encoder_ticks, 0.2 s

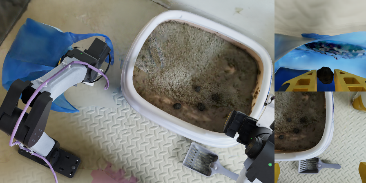R joints -13 78 98 -84 -6 -12, 278 -275 303, 45 1 -89, 0 -100 -1, 93. L joints -5 95 53 -49 -43 69, 269 317 64, 4 68 -73, -97 -16 -20, 16. Camera 39 -65 1136, 24 11 -97, 41 -91 0
1900,2937,3166,1095,1977,1916,93,1986,3133,2650,1485,1563,2839,16

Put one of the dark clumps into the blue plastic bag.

1900,2937,3166,1095,1977,1916,93,2011,3150,2622,1566,1544,2897,12
